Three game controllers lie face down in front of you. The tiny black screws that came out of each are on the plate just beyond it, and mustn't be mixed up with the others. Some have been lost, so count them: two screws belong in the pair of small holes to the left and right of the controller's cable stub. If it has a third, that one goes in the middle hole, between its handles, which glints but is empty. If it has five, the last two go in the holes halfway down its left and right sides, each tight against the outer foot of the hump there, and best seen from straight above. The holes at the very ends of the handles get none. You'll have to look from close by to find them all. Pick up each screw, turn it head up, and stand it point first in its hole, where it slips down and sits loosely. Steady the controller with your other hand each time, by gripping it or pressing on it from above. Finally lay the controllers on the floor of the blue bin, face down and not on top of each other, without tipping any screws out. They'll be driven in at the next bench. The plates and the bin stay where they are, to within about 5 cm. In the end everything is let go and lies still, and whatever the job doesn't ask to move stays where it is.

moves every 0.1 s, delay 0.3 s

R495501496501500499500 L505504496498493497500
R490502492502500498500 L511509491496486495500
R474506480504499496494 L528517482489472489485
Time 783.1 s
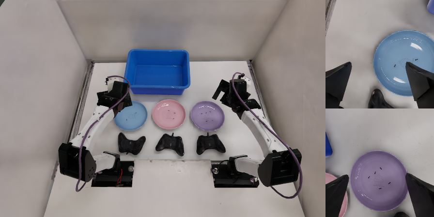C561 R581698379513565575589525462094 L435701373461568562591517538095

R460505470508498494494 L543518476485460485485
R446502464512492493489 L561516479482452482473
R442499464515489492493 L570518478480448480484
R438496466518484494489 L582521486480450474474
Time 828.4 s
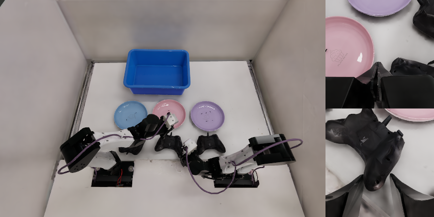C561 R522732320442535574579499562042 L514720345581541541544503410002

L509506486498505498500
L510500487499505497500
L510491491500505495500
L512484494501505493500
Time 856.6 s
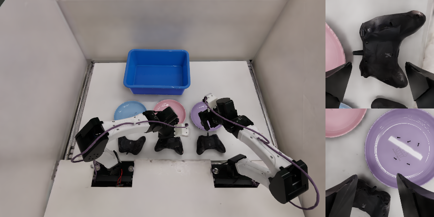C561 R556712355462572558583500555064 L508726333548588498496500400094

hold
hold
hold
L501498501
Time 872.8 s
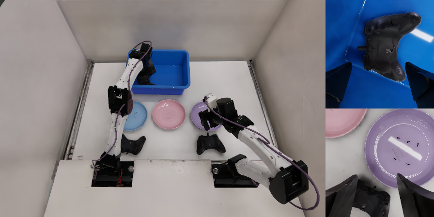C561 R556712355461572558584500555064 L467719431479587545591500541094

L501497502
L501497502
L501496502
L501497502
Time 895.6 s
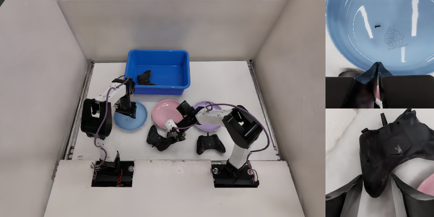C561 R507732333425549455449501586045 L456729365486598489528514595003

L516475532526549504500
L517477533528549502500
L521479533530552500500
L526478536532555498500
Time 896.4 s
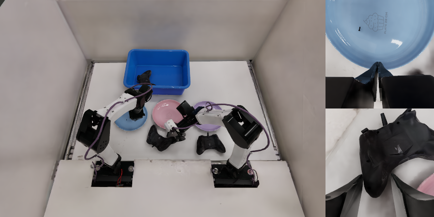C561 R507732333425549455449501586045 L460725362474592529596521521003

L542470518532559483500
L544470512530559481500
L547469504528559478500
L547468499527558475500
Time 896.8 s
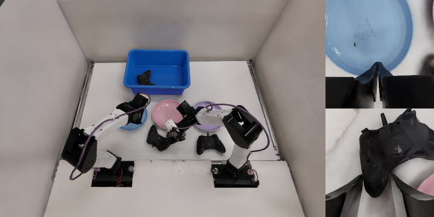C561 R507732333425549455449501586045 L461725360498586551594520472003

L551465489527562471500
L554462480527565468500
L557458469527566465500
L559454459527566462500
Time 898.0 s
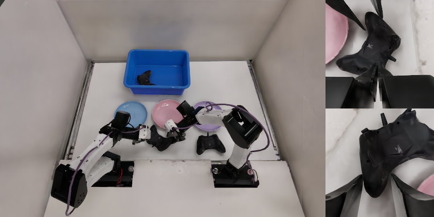C561 R507732333425549455449501586045 L485721329588547498492511401003

L520489504512506485500
L518492499508506487500
L516487502507505488500
L514482506507504488500
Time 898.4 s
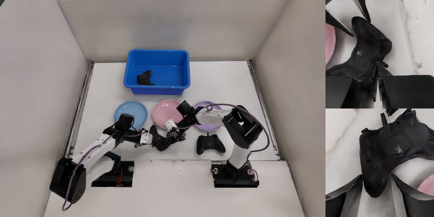C561 R507732333425549455449501586045 L488725326589545492485512402003

L513482507507503489500
L512481507507503489500
L512481506507503489500
L511481506507503489500
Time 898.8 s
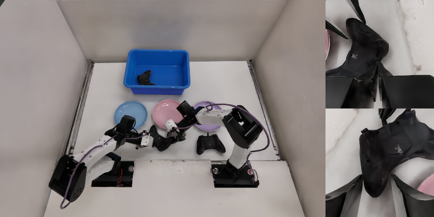C561 R507733333425549455449501586045 L489727325589544490482513402003

L511481506507503489500
L510482506507503490500
L509484506507503491500
L507487506507502493500
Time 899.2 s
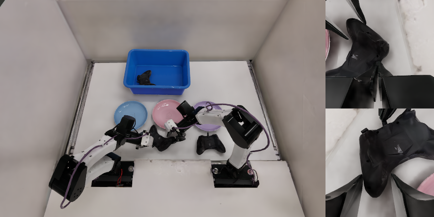C561 R507733333425549455449501586045 L489727325590543490483513402003

L505491505505501496500
L503495504504501498500
L501498503
L500500502
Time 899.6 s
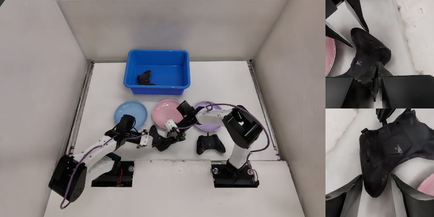C561 R507733333425549455449501586045 L491724325592537489481517403003

hold
hold
L502501502501499500500
L504502503502499499500
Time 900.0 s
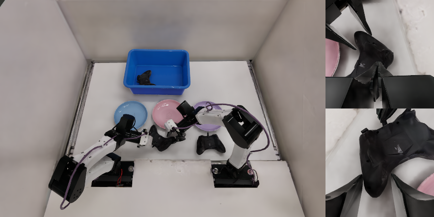C561 R507733333425549455449501586045 L492723326593536489481519404003

L505504503503498499500
L505507502502498500500
L503510502
L502511503501497501500
L499515501499497503500
L498517498497497504500
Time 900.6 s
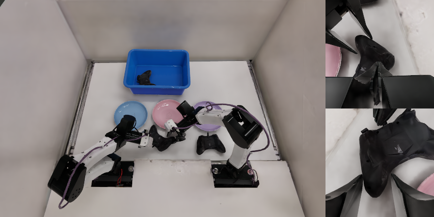C561 R507733333425549455449501586045 L494723325594533488480523405003

L498513499497497504500
L498510501498497504500
L497508503499496503500
L497507503499496503500
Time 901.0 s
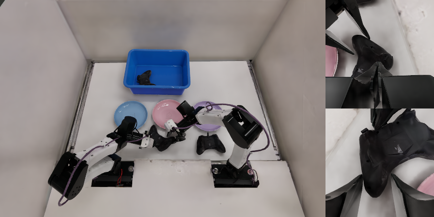C561 R507733333425549455449501586045 L494725324593533488479522405003

L497507503499497503500
L498507502499497503500
L498506502499497503500
L498505501499498502500
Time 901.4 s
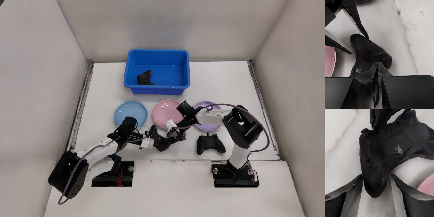C561 R507733333425549455449501586045 L494726324593534488480522405003

L499502501
hold
hold
hold
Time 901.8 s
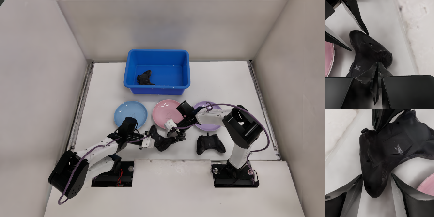C561 R507733333425549455449501586045 L494727325593536490481520404003

L499501499
L499501498
L499501498
L499501497
L499502497
L499502497
L499502497
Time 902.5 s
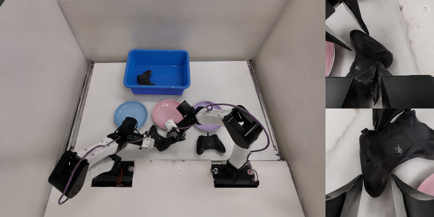C561 R507733333425549455449501586045 L494727325593536490482521404003

L499502497
L499502497
L499503497
L499502498
L499502498
L499502498
L499502498
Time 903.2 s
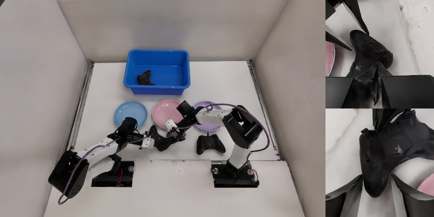C561 R507733333425549455449501586045 L494727325593536490482521404003

L499502498
L497499497
L495495496498501501500
L495489498
L497484501500501500500
R500500500501500500507 L500483506
L503482510505500497500
L506483513507500496500
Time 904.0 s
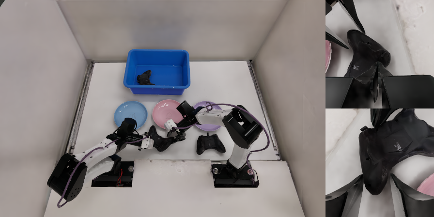C561 R507733333425549455449501586043 L493727323592537489481519404003

R500499501501500500507 L508484514508500495500
L509487513508501495500
L510488514509501494500
R500499500500500500507 L509492511507501496500
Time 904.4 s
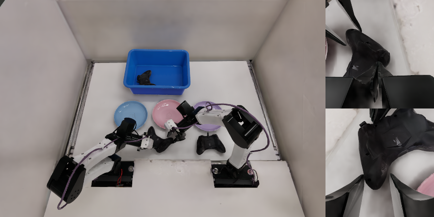C561 R507733333425549455449502586041 L491728322592539488481515403003

L507497507505501497500
L506496506505501497500
L505496506505500497500
L504495506504500498500
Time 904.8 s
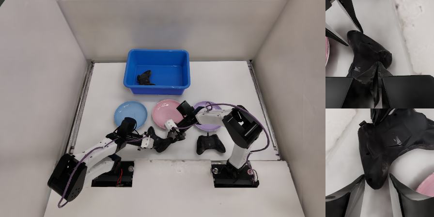C561 R508733333425549455449502586038 L492728323592538489482516403003

L504495506504500498500
L503495505504500498500
L503495506504500498500
L503495506504500498500
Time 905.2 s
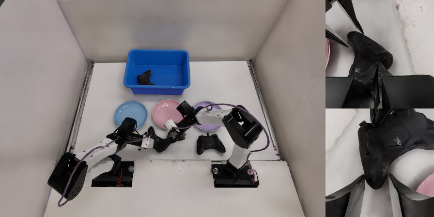C561 R508733333425549455449502586038 L493728323592537489481517403003

L503495505504500498500
L503495505504500498500
L503495504503500498500
L502496503
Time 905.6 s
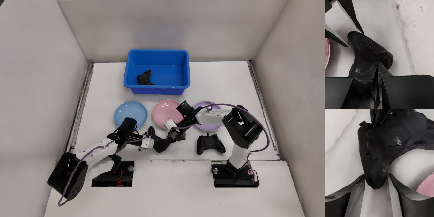C561 R508733333425549455449502586038 L493728323592537489481517403003

L501498502
hold
hold
hold
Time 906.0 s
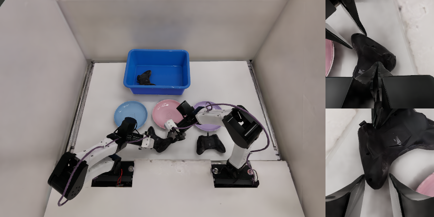C561 R508733333425549455449502586038 L493727325593536490482520404003

hold
L496498496499501501500
L493496493
L490491492
L490486494500501499500
L492488498
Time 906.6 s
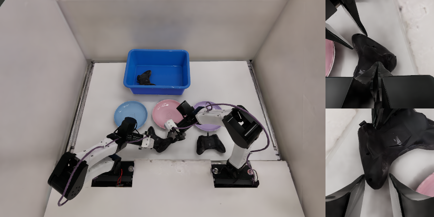C561 R508733333425549455449502586038 L493727324593536490482520404003

L496490499501501498500
L501493500501502498500
L503494501502502498500
L504496501502502498500
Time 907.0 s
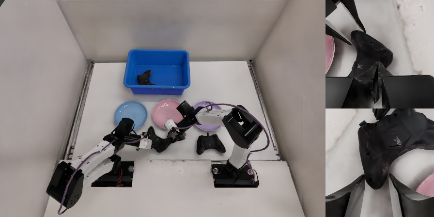C561 R508733333425549455449502586038 L490726323593537492483520404003

L505498501503502497500
L504502498501502498500
L502508494498502500500
L500509493497502501500
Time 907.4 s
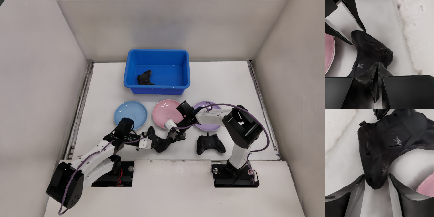C561 R508733333425549455449502586038 L490725324593537492483521404003

L499507494497501501500
L499504497
L500502497
L499502497
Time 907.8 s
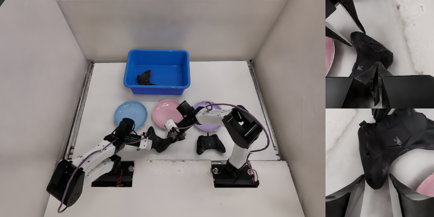C561 R508733333425549455449502586038 L491726323593536491482521404003

L499503497
L499503497
L500501498
hold
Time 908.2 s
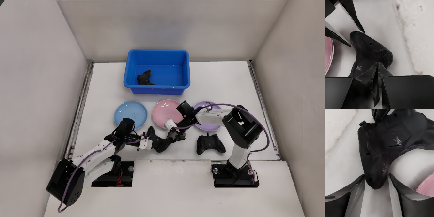C561 R508733333425549455449502586038 L491726323593536491482521404003

hold
hold
L501499500
L502499500
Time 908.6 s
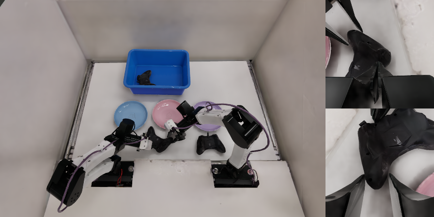C561 R508733333426549455449502586038 L491727323593537490482520404003

L502499500
hold
hold
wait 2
L500501501500500500514
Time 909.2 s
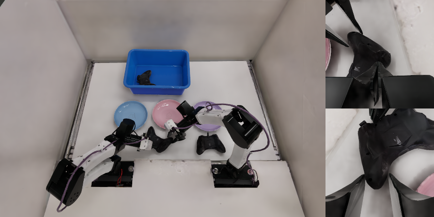C561 R508733333426549455449502586038 L492727322593536490481520404003

L500501501500500500506
L500501501
hold
L499502499
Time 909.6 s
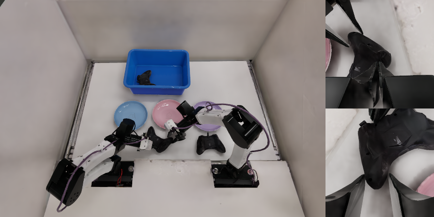C561 R508733333426549455449502586038 L492727322593536490482520404009

hold
hold
L499495499
L498490500
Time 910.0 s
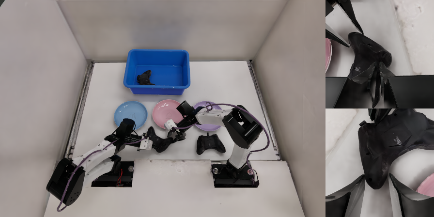C561 R508733333426549455449502586038 L492727323593536490482520404008

L495483499500501502500
L492475499500501503500
L481476508503501514500
L468484512503500526500
L451494524503501542508
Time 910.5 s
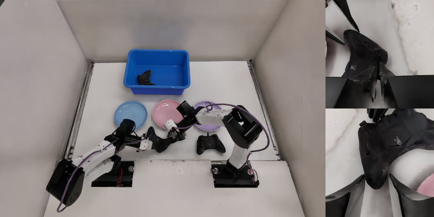C561 R508733333426549455449502586038 L491727321592538489481518403008

L437503531502502554508
L430506542504507558510
L427506548506512557505
L428506555510517554507
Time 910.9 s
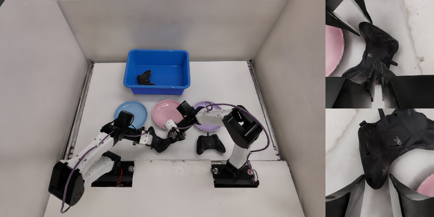C561 R508733333426549455449502586038 L485719329582556493478520404012

L430504560514521551500
L436505560515526545500
L439508560514530540500
L451512547510524528500
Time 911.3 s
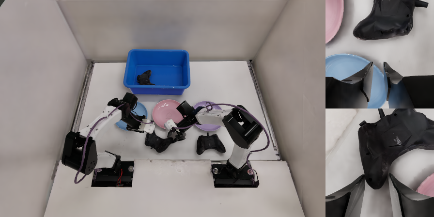C561 R508733333426549455449502586038 L470722344549587492466510406020

L463514537508518518500
L475513522504510509500
L481513509501505505500
L486510500498502504500
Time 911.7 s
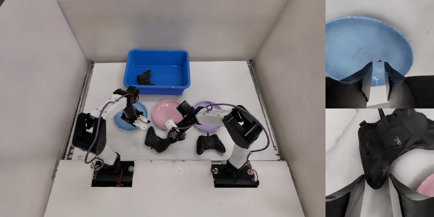C561 R508733333426549455449502586038 L454729362510599495442502419022

L489507495497501503500
L492501496498501503500
L493500497499501503500
L493500496498501503500
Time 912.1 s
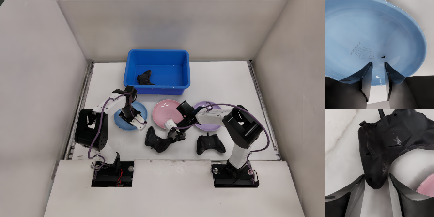C561 R508733333426549455449502586038 L450733366506600498437502422022

L493499495498501503500
L493499495498500502500
L494499495
L496499494
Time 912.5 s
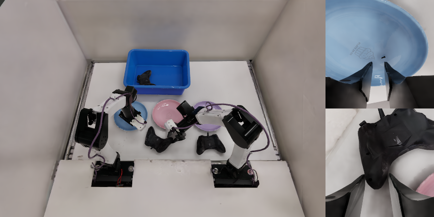C561 R508733333426549455449502586038 L450733366505600498437502422022

L498499495
L500499496
L501499498
hold
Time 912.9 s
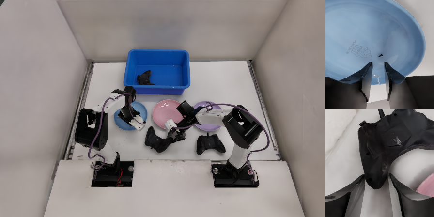C561 R508733333426549455449502586038 L448733366503600497437500422022

hold
hold
hold
L500503501
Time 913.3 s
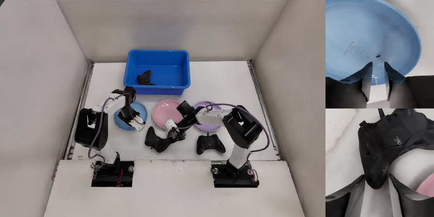C561 R508733333426549455449502586038 L448733365503600496437499422022

L500507502502500499500
L499509502
L500509505
L500507508503500499500
L501506509503500499500
L501507508
L500508507
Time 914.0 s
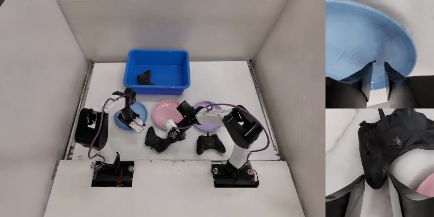C561 R508733333426549455449502586038 L447736363503600494437497423022

L500510506
L499511504
L499509504
L500507505
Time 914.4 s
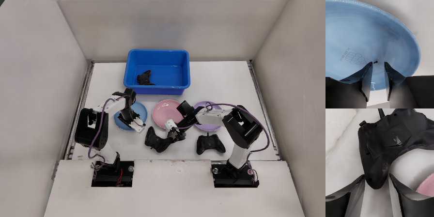C561 R508733333426549455449502586038 L447736364503600496437499423022

L500504507
L500504507
L500504506
L500504506
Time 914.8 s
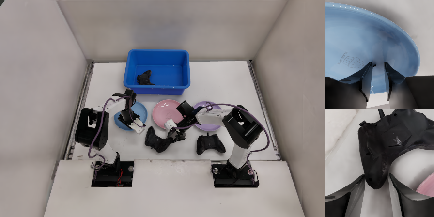C561 R508733333426549455449502586038 L447738363503600496437498423022

L500504505
L500502504
L500501503
L500501502
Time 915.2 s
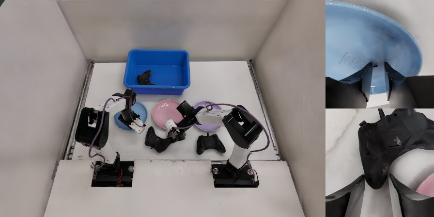C561 R508733333426549455449502586038 L447738364503600496437499423022

hold
L500501501499500500495
L500501501499500500495
L500501501499500500495
L500501501499500500495
L501501501499500500495
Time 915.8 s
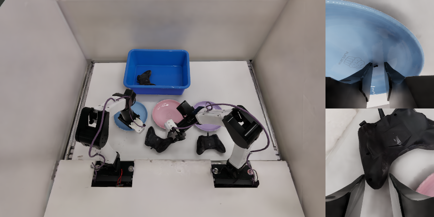C561 R508733333426549455449502586038 L447738364503600497437499423020

L501501501500500500495
L501501500500500500495
L501501500500500500495
L501501499499500499495
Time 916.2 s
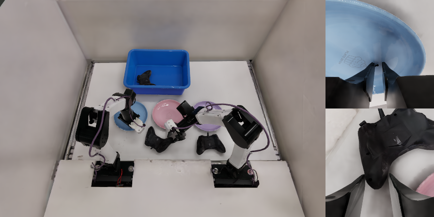C561 R508733333426549455449502586038 L447738365503600497437499423015

L502501499499500499495
L502501499499500499495
L503501499499500499495
L503501499499500499495
